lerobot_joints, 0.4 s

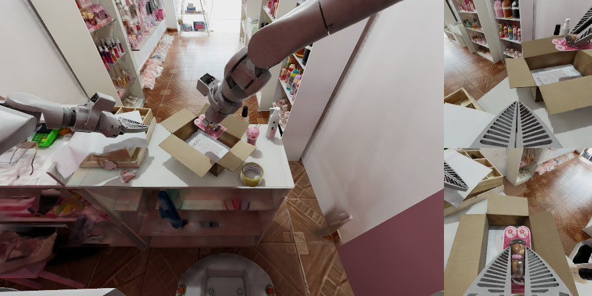R joints 71 -16 -133 -106 128 -18 -26, 603 77 185, 51 30 -81, 72 -66 20, 24. L joints 41 62 3 -87 -27 25 -59, 617 342 138, 54 -56 -63, -76 -65 -7, 0. Base. Head 0 47. Camera 61 27 624, 68 0 -74, 1 -100 0
{"right_j1.pos": 71.0, "right_j2.pos": -15.5, "right_j3.pos": -133.0, "right_j4.pos": -105.7, "right_j5.pos": 128.3, "right_j6.pos": -18.1, "right_j7.pos": -26.3, "right_grip.pos": 20, "left_j1.pos": 41.3, "left_j2.pos": 61.5, "left_j3.pos": 2.7, "left_j4.pos": -86.9, "left_j5.pos": -26.5, "left_j6.pos": 24.8, "left_j7.pos": -58.9, "left_grip.pos": 0, "forward.pos": 0.0, "left.pos": 0.0, "turn_left.pos": 0.0, "pan.pos": 0.0, "tilt.pos": 47.5}

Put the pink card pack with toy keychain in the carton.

{"right_j1.pos": 69.1, "right_j2.pos": -14.3, "right_j3.pos": -133.0, "right_j4.pos": -103.6, "right_j5.pos": 127.5, "right_j6.pos": -17.9, "right_j7.pos": -25.8, "right_grip.pos": 11, "left_j1.pos": 41.3, "left_j2.pos": 61.5, "left_j3.pos": 2.7, "left_j4.pos": -86.9, "left_j5.pos": -26.5, "left_j6.pos": 24.8, "left_j7.pos": -58.9, "left_grip.pos": 0, "forward.pos": 0.0, "left.pos": 0.0, "turn_left.pos": 0.0, "pan.pos": 0.0, "tilt.pos": 47.5}
